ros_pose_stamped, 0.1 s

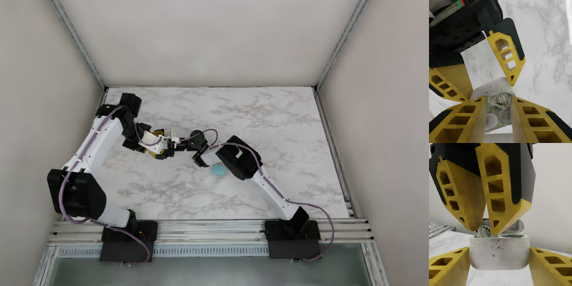R 307 241 143, -13 96 23, 98 9 18, 59. L 288 247 171, 15 -13 -98, -90 38 -19, 24. Camera -167 -6 951, 51 -1 -86, -1 -100 1
right_pose: {position: {x: 0.3068, y: 0.2410, z: 0.1425}, orientation: {x: -0.363, y: -0.503, z: -0.568, w: 0.541}}
right_gripper: {position: 0.0588}
left_pose: {position: {x: 0.2883, y: 0.2474, z: 0.1707}, orientation: {x: -0.547, y: 0.831, z: -0.099, w: 0.027}}
left_gripper: {position: 0.0241}

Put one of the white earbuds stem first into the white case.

right_gripper: {position: 0.0541}
left_pose: {position: {x: 0.2864, y: 0.2467, z: 0.1696}, orientation: {x: -0.551, y: 0.828, z: -0.098, w: 0.019}}
left_gripper: {position: 0.0225}
